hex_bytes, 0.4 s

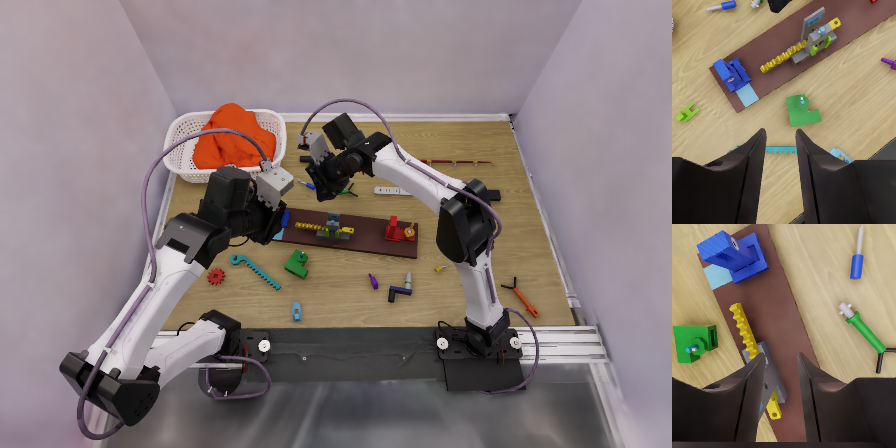R -32 808 550, -60 78 17, 47 17 86, 27. L -132 708 402, 47 66 59, 77 2 -64, 27. Camera 938, 0 87 49, 100 -1 0

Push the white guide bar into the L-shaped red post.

7D095670B7557AAA29ABE71E56079894571868FAF6
